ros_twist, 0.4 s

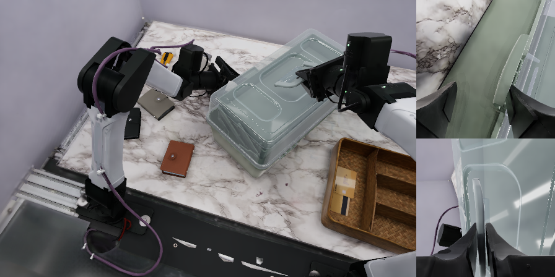R 413 -77 224, 78 33 -52, -32 -51 -80, 9. L 460 88 70, 58 -71 -39, 34 -23 91, 60. Camera -119 0 714, 49 16 -85, 30 -95 -1

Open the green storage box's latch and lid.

right_twist: {linear: {x: -0.031, y: -0.046, z: 0.045}, angular: {x: 0.10, y: -0.05, z: 0.00}}
right_gripper: {position: 0.000}
left_twist: {linear: {x: -0.002, y: -0.001, z: 0.001}, angular: {x: 0.00, y: -0.01, z: -0.01}}
left_gripper: {position: 0.060}
